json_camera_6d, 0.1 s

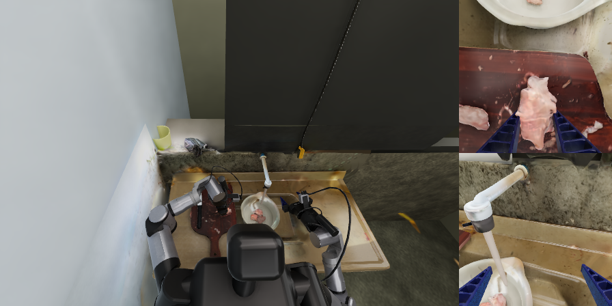R 340 241 1031, -30 -48 82, 95 -22 22, 103. L -30 345 1089, 22 63 75, 18 73 -66, 38. Camera 1216, 3 -68 -73
{"right": {"position": [0.340, 0.241, 1.031], "rotation": [-0.074, -0.850, -0.521, 0.951, -0.217, 0.220], "gripper": 0.103}, "left": {"position": [-0.030, 0.345, 1.089], "rotation": [0.959, -0.281, -0.044, 0.182, 0.726, -0.663], "gripper": 0.038}}

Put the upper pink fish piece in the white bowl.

{"right": {"position": [0.340, 0.241, 1.031], "rotation": [-0.074, -0.850, -0.521, 0.951, -0.217, 0.220], "gripper": 0.103}, "left": {"position": [-0.016, 0.346, 1.089], "rotation": [0.950, -0.307, -0.051, 0.198, 0.724, -0.661], "gripper": 0.035}}
